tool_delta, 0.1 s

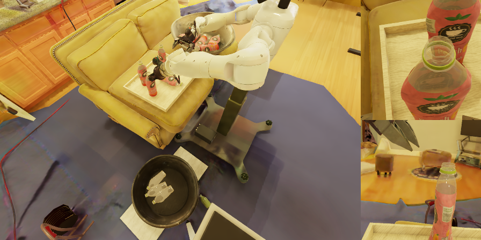R -22 707 1002, -53 10 -84, -85 -6 53, 84. L -169 689 732, -54 70 47, 69 5 72, 55. Camera 1127, -2 85 52, 100 2 0

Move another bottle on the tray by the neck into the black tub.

R500499508504500498501 L506503504498501499502
